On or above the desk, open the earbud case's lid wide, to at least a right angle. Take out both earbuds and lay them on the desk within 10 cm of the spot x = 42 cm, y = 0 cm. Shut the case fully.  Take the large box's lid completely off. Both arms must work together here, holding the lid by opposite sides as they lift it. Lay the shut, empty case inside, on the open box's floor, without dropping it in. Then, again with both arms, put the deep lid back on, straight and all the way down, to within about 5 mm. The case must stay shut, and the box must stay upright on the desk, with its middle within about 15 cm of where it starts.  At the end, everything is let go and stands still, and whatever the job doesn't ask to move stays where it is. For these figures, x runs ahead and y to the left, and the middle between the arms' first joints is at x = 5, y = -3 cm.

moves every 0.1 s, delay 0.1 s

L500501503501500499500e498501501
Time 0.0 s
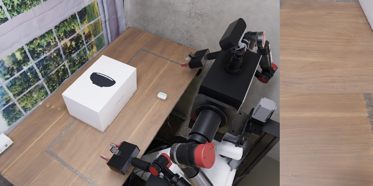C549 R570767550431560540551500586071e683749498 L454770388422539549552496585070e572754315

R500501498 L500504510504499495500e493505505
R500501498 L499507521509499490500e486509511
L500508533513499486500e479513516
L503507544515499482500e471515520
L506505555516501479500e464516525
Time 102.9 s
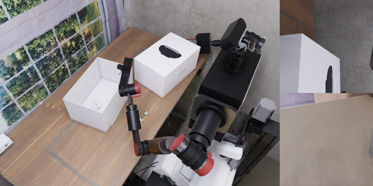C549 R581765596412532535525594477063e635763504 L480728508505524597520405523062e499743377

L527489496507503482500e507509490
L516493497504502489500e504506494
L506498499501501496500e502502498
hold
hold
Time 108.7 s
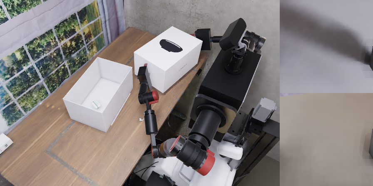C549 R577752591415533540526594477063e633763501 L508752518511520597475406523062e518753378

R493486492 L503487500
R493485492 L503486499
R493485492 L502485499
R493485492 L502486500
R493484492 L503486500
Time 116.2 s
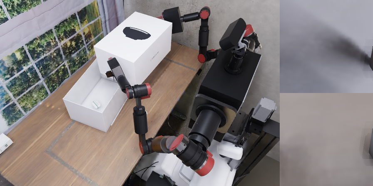C549 R516704563409536519533593482063e598744537 L461706477467529590468407518062e505745380

R485498486498498500500 L496499495500499499500
R490498489 L499499498
R490498489498498501500 L499499498500499500500
R487498488498497501500 L497499496
R485498487498497501500 L496498496500499499500
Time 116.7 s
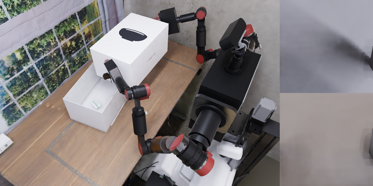C549 R510704560408536517534593482063e595744535 L457706474462530588467407518062e504745379

R485498487 L496499496500499499500
R486498487498498500500 L495499495500499499500
R486498486498497500500 L495499495500499499500
R490498489
R490498489 L499499499500499499500
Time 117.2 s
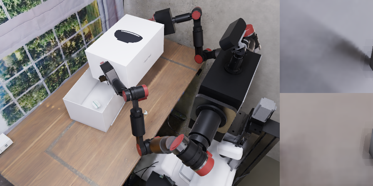C549 R504704557408537514534592483063e592742533 L452706469458531585466407517062e502744378

R487498488498498501500 L496499496
R486498487498497500500 L496499495501499500500
R486498487499497500500 L496499496500498500500
R486498487498497501500 L496499496
R486498487498497501500 L496498496500499499500
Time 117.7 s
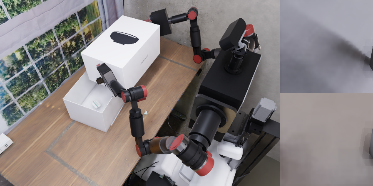C549 R497704554408537512535592483063e589741532 L447706466454532583465408517062e501744377

R490497489 L498499499
R490498489 L498499499500500499500
R488498488498498500500 L497498497500499499500
R487498487498497500500 L496498496
R486498487499497500500 L495499496501499500500
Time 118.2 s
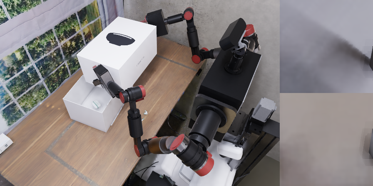C549 R492704551408538510536592484063e586739530 L443706462450533580465408517062e499743376

R486498487499497500500 L495499496500498500500
R486497487498497501500 L496499497
R491498489 L499499499500500499500
R491498489 L498499499
R488498488499498500500 L496499497500499499500
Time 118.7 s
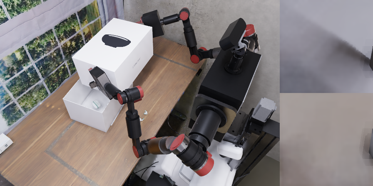C549 R486704548408538508536592484063e584738529 L439706458447534577464408516062e498743375

R486498487499497500500 L496499497500498499500
R486497487498497500500 L495499497
R487497487498497500500 L495499496501499500500
R487497487499497501500 L495499496500498500500
R491498489e494498491 L498499500
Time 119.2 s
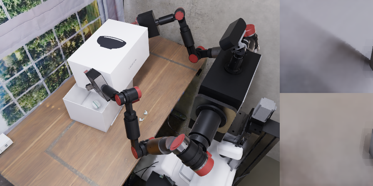C549 R480703545408538506537592485063e581735527 L434706454443535574463408515062e497743374

R491498489e493497490 L498498500
R488498488 L496499497
R486498487498498500500 L495499497501501499500
R486498487498497500500 L495499497
R487497488 L496499497501500499500
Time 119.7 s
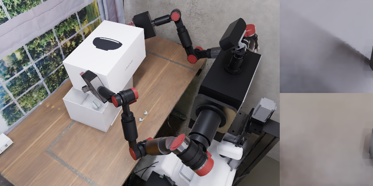C549 R473703542408538504537592486063e577733524 L429705450441535573463408515062e494742372

R487497488 L496499497
R491498489 L498499500
R491498489498498500500 L498499500
R488498488498498500500 L496499498501501499500
R487497487e492493490 L495499497
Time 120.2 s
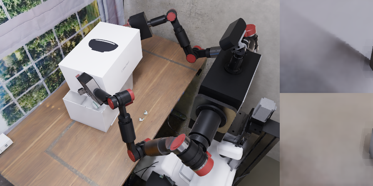C549 R468703539408539503538591487063e575731523 L425706447440536572462409514062e493741370

R487497488498498500500e492493490 L495499498
R488497488498497500500 L495499498501501499500
R489497488 L497499498
R490497489 L498499499500501500500
R491497490 L498499500
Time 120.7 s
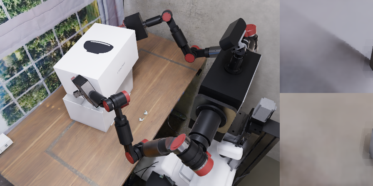C549 R461702536408539501539591487063e572728520 L420706443439536571461409513062e491741367

R492498490 L498499500501501499500
R493498490498498500500 L499499501
R494498491 L500499501
R494497491e496496491 L500499501
R494498491e496497490 L500499502
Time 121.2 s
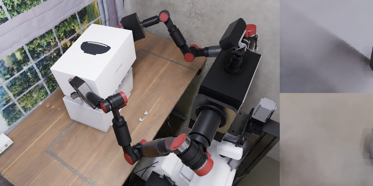C549 R458702534408540500539591488063e570726519 L418706441439537570460409513062e489740366

R495498491 L501499502501501500500
R496498492 L501499502
R496498492 L501499502
R496498492 L502499503
R496498492498498500500 L502499503
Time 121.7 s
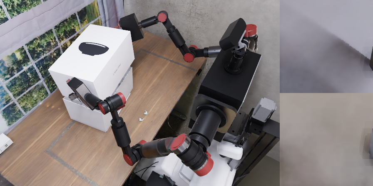C549 R455702533408539500539591488063e569725517 L416706439438536570460409512062e489740365

R496498493 L502499503
R497498493e497498493 L502498503500501499500
R497498492e498498491 L502498503
R497498492 L502499503
R497498492 L502500503
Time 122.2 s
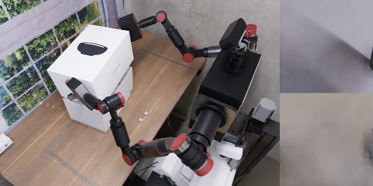C549 R454702532408540499540591488063e568723515 L415706438438537569460409513062e488739365

R496498492 L502499503
R496498493 L502499503
R497498493 L502499503
R497498493 L502499504
R498498493 L503499504
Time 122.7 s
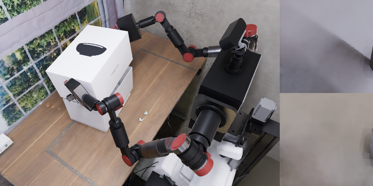C549 R452702531408540499540591489063e567722515 L414706437438537569459409512062e488739364

R499498494 L504499505
R500498494 L504499505
R500498494 L504499504
R499499494 L505499505
R499499494 L505499505
R500498494 L504499504
R500498494 L504499505
R499499494 L504499505
R499499494 L504499505
R499498494 L504499505
R500498494 L504499504
R500498494 L505499505
R499499494 L504499505
R499499494 L504500504
R500498494 L504499505
R500498494 L504499505
R499498494 L504499505
R499498494 L504499505
R499504494 L503504505501501501500
R498509495498498502500 L503509506
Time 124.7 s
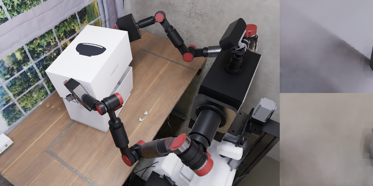C549 R452702531408539499539591489063e567723515 L413706437438537569460409512062e488740364

R497510495498499502500 L502511506
R497510496 L502511506501502501500
R498510495 L503510506
R499510494 L504511505
R500510494 L504510504
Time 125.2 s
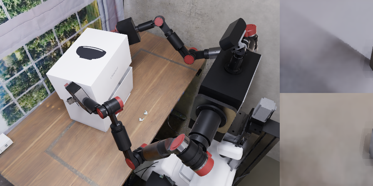C549 R451708532408538499538592490063e570726514 L413712438437536569461409511062e492744362

R500510494 L504510505
R502505495 L506506506
R504500496 L508501506
R505499496e501503494 L509499507
R505500496e501503493 L510499507
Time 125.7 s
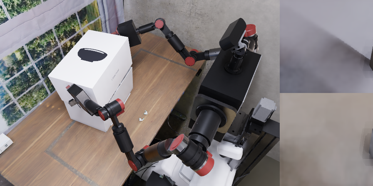C549 R452711532408538499538592490063e571729513 L413716438437536569461409511062e494746361

R505500496 L510499507
R505499497 L510499507
R505501494499499503500 L510501505502502502500
R505503492500498505500 L510504503502502503500
R503503493499499503500 L507504503
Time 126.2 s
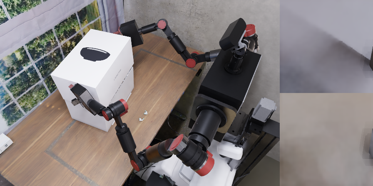C549 R455711533407536500536593490063e573731511 L416715439436533570463408511062e497748362

R503502493499499502500 L507503504502501502500
R504502492500499503500 L508503503502501503500
R503502493499499503500 L507503503502502502500
R501503494498499502500 L506501505501502501500
R501504495497499501500 L505500506499502501500
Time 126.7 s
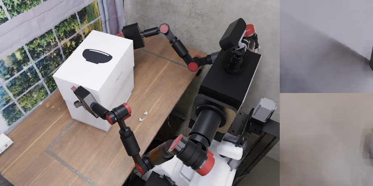C549 R457714533405532500532595492063e576736509 L418718439435529570467406509062e502752360

R500503496497499501500 L505500506
R500503496497499500500 L505499506
R500502495497499500500 L504499505499502500500
R500501495497499501500 L504499505
R500501495498498501500 L504500505
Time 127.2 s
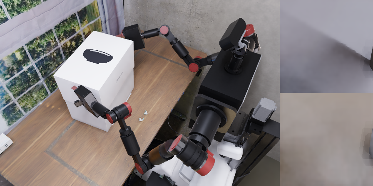C549 R458716533405531499530595490063e578738509 L419717439435530570468406511062e501751360

R500502495 L504500506
R500502495497499500500 L505499506500501500500
R500502495 L505499505
R500501495 L504500505499502500500
R500502495497499501500 L504500506
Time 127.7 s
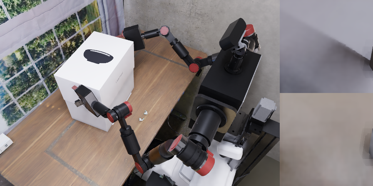C549 R458717534405530499530595489063e579739509 L419718440434531569469406512062e501751361

R500502495497499501500 L504499506
R500501495 L504499505
R499501494 L504501505
R498501494 L503502504
R499501494 L503501504
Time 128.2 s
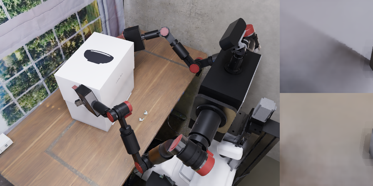C549 R458719534405530498530595488063e579739509 L419718440435531569469406513062e501751361

R499500494 L504500505
R499499494 L504500504
R500498494 L503500504
R500498494 L503499505
R499498494 L504499505
R499498494 L504499504
R499499494 L504499504
R499499494 L504500505
R500498494 L504500505
R500498494 L504500504
R499499494 L504499504
R499499494 L504499505
R500498494 L504500505
R500498494 L504500504
R499498494 L504499504
R499499495 L504499505
R500505494 L503506505
R500510494 L503511505
R499512494 L504513504
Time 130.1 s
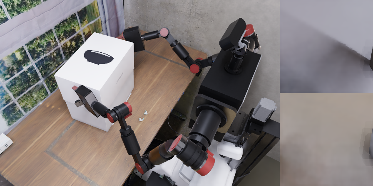C549 R458721534404529499529595488063e580740508 L419719440435531569469406513062e502752360

R499513494 L504513504
R499513494 L504513504
R500510494 L504511504
R500510494 L504511505
R499512494 L503513505
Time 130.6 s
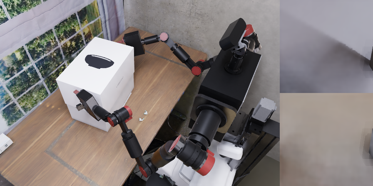C549 R458728534404530499530595488063e583743507 L419727440435531569469406513062e506755357

R499513494 L503513504
R500513494 L504513504
R500512494 L504514504
R499510494 L504511504
R499510494 L504511504
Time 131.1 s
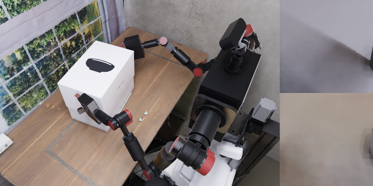C549 R458735534404530499530595488063e586745506 L419734440435531569469406513062e510757355

R499512494 L503512504
R499513494 L503513504
R500513494 L504513504
R500513494 L504513504
R499511494 L503511504
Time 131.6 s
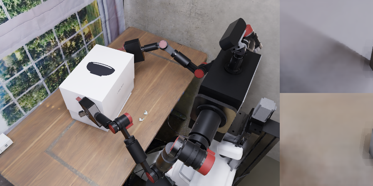C549 R458742534404529498529595488063e588747506 L419741440435531569469406513062e514759353

R499510494 L503511504
R500512495 L503512504
R500513495 L504513504
R499513494 L504513504
R499513494 L503513504
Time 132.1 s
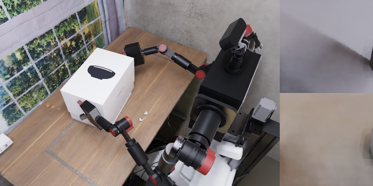C549 R458749534404529498529595488063e590749505 L419748440435531569470406513062e517760351

R499511494 L503510504
R499510494 L503510504
R500512494 L503513504
R500513495 L503513504
R499513495 L503513504
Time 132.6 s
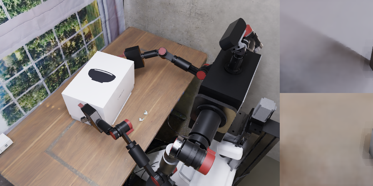C549 R458755534404529499529595488063e591750505 L419754440435531570470406513062e519761350

R499513494 L503513504
R500511494 L503511504
R500509495 L502508503
R499508497 L501507502
R499507497 L501507501
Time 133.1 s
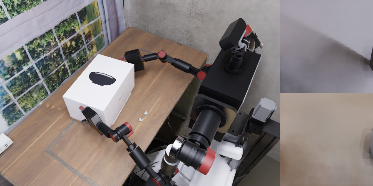C549 R458762535404529498529595488063e593751506 L419761440435531570469406513062e521762348

R499507498 L501507500
R499504501 L499505499
R500502504 L496502498
R500502505 L495502497
R500501505 L495501495
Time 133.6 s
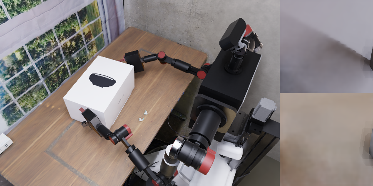C549 R457765535405530496530595487063e593751507 L418764440437531571469406513062e520762346

R502501508 L495500492
R504500511 L495500489
R505500512 L495499488
R505500513 L495500488
R505496511 L495497489
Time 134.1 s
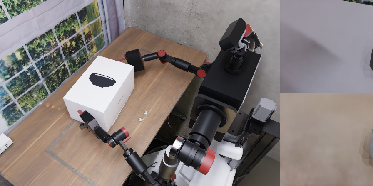C549 R458765537405529494530594486063e593750509 L417764437438530572469406513062e518761341

R505493510 L496493490
R504492511 L496491490
R504492511 L495491490
R503495507 L497495493
R501492503 L499493497
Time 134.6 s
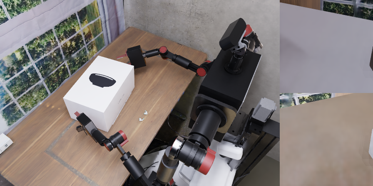C549 R461762543405529494530594486063e593750513 L415760431438530572469406513062e515760336

R501488502 L499488498
R501486502 L499486498
R501487502 L499486498
R501488502 L499488498
R500494502 L499494499
